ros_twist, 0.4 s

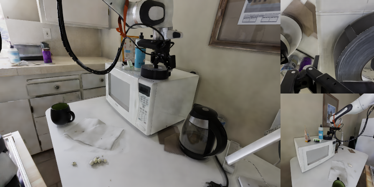R 659 -161 334, 16 -4 -99, 24 97 0, 89. Camera 65 -519 502, 71 59 -38, 66 -75 8

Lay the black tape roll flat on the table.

twist: {linear: {x: -0.002, y: 0.001, z: 0.000}, angular: {x: 0.00, y: 0.00, z: 0.00}}
gripper: {position: 0.045}
